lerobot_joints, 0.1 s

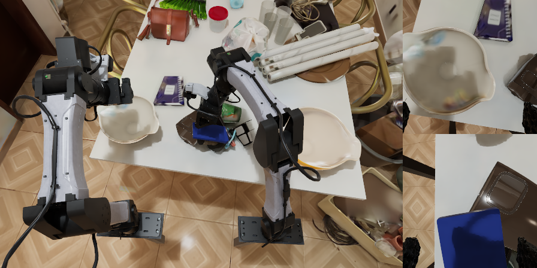R joints 24 121 115 -85 -30 -56, 328 14 169, -23 46 -86, 94 -11 -31, 78. L joints 11 78 92 -73 10 1, 314 260 295, 52 -8 -85, 8 -99 14, 94. Camera -91 6 858, 46 0 -89, 4 -100 1
{"right_j1.pos": 24.4, "right_j2.pos": 120.6, "right_j3.pos": 114.7, "right_j4.pos": -85.3, "right_j5.pos": -30.5, "right_j6.pos": -55.7, "right_grip.pos": 83, "left_j1.pos": 10.6, "left_j2.pos": 78.5, "left_j3.pos": 92.3, "left_j4.pos": -73.0, "left_j5.pos": 10.2, "left_j6.pos": 0.6, "left_grip.pos": 100}

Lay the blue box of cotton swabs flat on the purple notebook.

{"right_j1.pos": 23.8, "right_j2.pos": 120.6, "right_j3.pos": 113.9, "right_j4.pos": -87.0, "right_j5.pos": -24.2, "right_j6.pos": -62.2, "right_grip.pos": 98, "left_j1.pos": 10.6, "left_j2.pos": 78.5, "left_j3.pos": 92.3, "left_j4.pos": -73.0, "left_j5.pos": 10.2, "left_j6.pos": 0.6, "left_grip.pos": 100}
